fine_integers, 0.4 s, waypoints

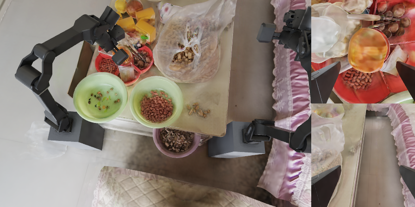R 358 -423 748, 79 -1 -62, -2 -100 -1, 86. L 331 208 569, 20 -19 -96, -72 -69 -1, 85. Camera -164 9 1386, 30 1 -95, 6 -100 1
35763,-42310,74830,-28233,351,-13739,8600,33068,20766,56899,27745,-11806,3928,8514

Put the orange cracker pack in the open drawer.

35763,-42310,74831,-28233,351,-13739,8600,33744,19949,53745,27743,-11822,3932,8514
